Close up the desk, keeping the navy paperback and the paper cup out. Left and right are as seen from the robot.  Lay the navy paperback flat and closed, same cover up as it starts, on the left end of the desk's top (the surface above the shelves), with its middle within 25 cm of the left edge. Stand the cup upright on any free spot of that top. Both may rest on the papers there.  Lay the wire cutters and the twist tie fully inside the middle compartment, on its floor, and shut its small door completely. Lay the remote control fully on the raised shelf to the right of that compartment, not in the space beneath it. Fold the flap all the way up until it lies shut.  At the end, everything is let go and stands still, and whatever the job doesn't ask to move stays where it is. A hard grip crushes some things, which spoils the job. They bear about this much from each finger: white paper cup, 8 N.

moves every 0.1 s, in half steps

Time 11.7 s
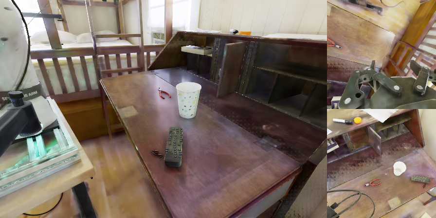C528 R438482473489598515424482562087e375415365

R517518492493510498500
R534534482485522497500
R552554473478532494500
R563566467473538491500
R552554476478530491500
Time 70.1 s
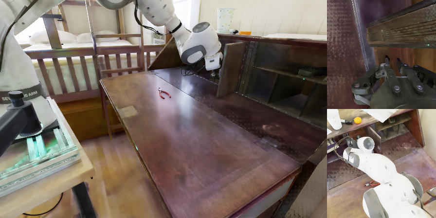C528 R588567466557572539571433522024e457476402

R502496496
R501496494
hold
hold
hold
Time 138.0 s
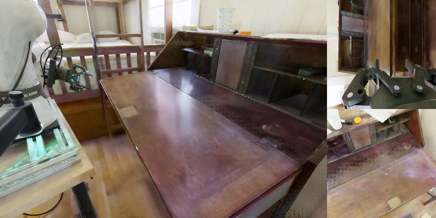C528 R403571462594532507469594483070e362436425

R538560507508496494500
R555546516508496494500
R574522524508496494500
R583504527509496496500
R567492522509496496500
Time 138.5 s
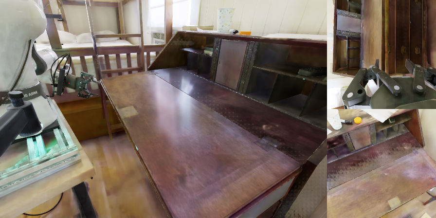C528 R412582464595532507470594483069e364445434

R562488518509496496500
R553486517508494497500
R551486517508492497500
R544486512506494495500
R540486510506494495500
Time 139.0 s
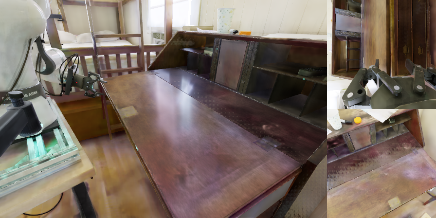C528 R420582466595532506470594484069e367445435

R537486509506494495500
R534486509506494495500
R534486509506494495500
R534488509506494495500
R534488509505494496500
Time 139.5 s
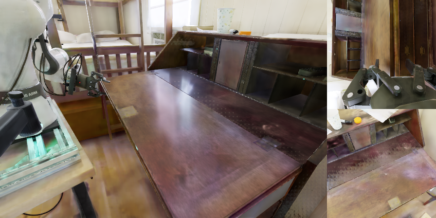C528 R423582467595531507470594484069e368445435

R532488509506494498500
R526488508505494496500
R521486504506494495500
R516486505506492495500
R514486505505492496500
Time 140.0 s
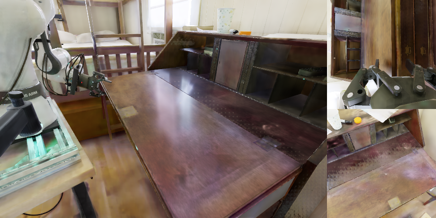C528 R425582468595531507470594484069e369445436

R515486503505494496500
R512486499505496496500
R506488495505496496500
R501490494
R498490497
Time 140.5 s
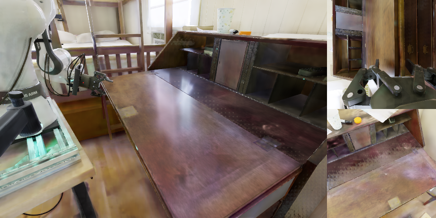C528 R427582468595530510472595485069e369445436

R496492498
R498492501
R501492502
R503492500
R503492500
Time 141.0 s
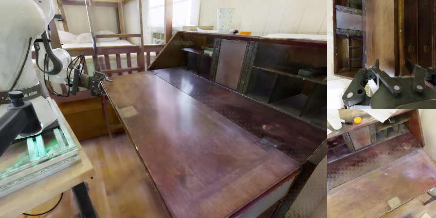C528 R427581468595529510472595486069e369445435

R502494499
R500496500
hold
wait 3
R499490498
R498480497
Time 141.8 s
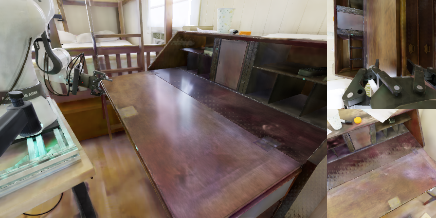C528 R427580468595529511473595486069e369444435

R496472498
R496466498
R493462498
R495460496
R495452496
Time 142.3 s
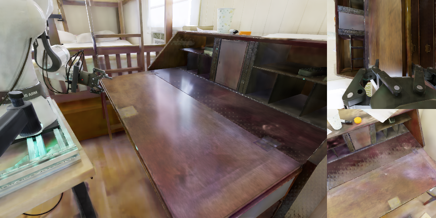C528 R427577468595529511472595486070e370441432

R495436496496502501500
R496416498496502501495
R498398497497502502495
R502374499498502501491
R508354501499502498494
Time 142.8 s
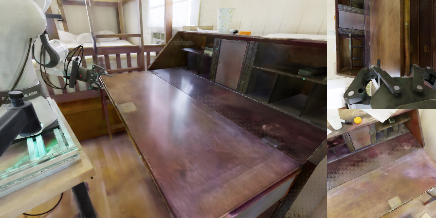C528 R426571468594533511469594484061e372435426

R518326507499504498492
R520348507
R530332513
R528360511501504494500
R542344518498504501500
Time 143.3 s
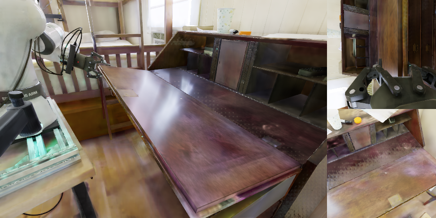C528 R426557469593535511467593483056e376424412

R554324524495502506500
R551346521496502505493
R565340529496500518493
R557370525498500514495
R570364532494498522500
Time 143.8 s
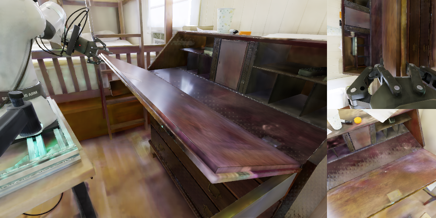C528 R430541471589545511458588478049e384416392

R585356539490496530500
R577376535493498523500
R589364541493496528500
R578386533498498517493
R592382541494496525493
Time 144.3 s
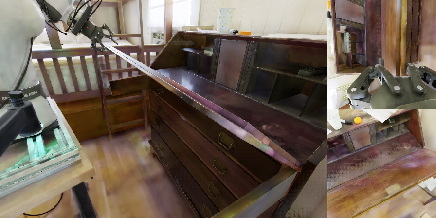C528 R437528475577563511442576470045e391414373

R608374549490496530495
R601388544493498523500
R618382553495496526500
R600404542497498515500
R613402550495496524500e505500516
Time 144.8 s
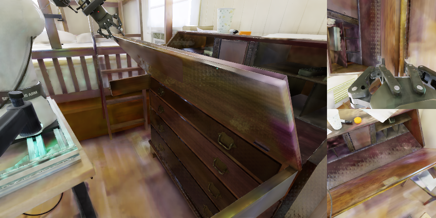C528 R446517480561578510429560464042e395415366

R621406553494496525500
R611416546496498518500
R620416552495498516500
R619424550493498518500
R628428556491498522500
